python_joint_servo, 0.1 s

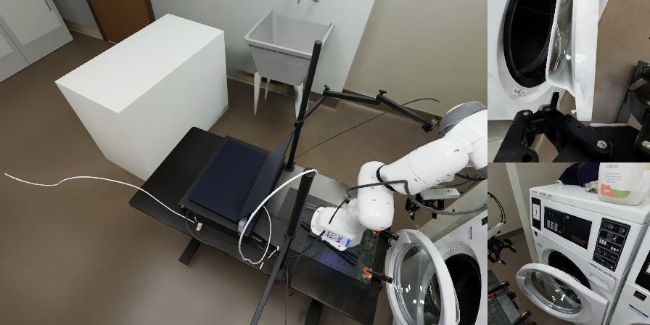R joints 10 20 39 -148 -68 127 -5, 306 212 -314, 35 -48 -81, -90 -42 -15, 88. Camera -210 -615 815, -26 54 -80, 90 43 0
arm.servo_j([0.174, 0.349, 0.679, -2.579, -1.195, 2.223, -0.080])
arm.gripper.move(0.088)

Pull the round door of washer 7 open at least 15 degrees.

finish()
